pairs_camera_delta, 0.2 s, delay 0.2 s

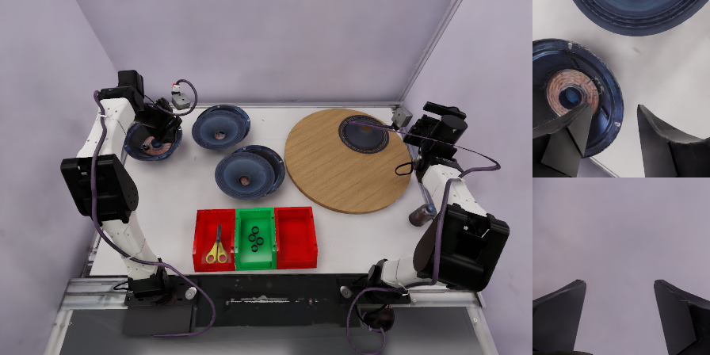R 518 -166 780, 37 -65 66, 12 -67 -73, 70. L -318 -144 880, 35 6 94, 61 74 -27, 45. Camera 856, 0 -51 -86

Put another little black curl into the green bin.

R: position x=+0 y=+0 z=+0 rotation rx=+0.2 ry=+0.0 rz=+0.0 grip=+1 | L: position x=-48 y=-6 z=+22 rotation rx=-1.6 ry=+0.5 rz=-4.8 grip=+1
